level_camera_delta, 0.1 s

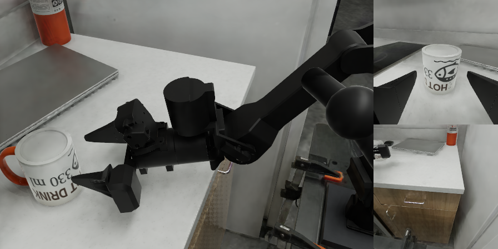R -157 393 377, -99 16 0, -1 -1 100, 85. Camera 644, 0 65 76, 100 0 0

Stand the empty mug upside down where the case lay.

R506496500500500498501
